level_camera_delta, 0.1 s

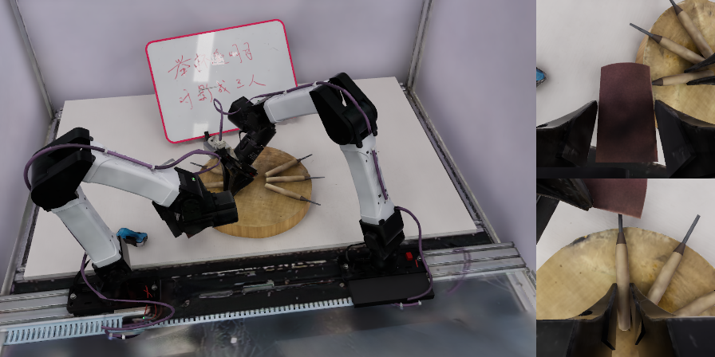R -101 977 976, -61 63 -47, -60 1 80, 15. L -184 954 881, -25 53 81, 85 -28 44, 66. Camera 1041, 0 69 72, 100 0 0

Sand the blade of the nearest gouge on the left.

R514525493498500489485 L510505496498503496480
